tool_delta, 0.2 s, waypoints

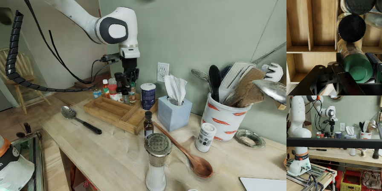R -72 277 560, -2 100 -1, 49 2 87, 43. Camera 424, -1 51 86, 100 3 0

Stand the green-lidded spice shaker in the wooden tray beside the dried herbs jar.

R502504540498500500460
